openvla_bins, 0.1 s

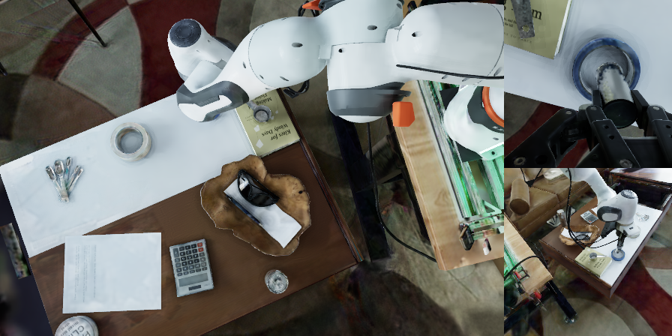R -141 -215 1236, 0 20 98, -76 63 -13, 34. Camera 1271, 0 -20 -98

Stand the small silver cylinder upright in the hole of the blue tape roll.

128 129 134 128 128 128 0
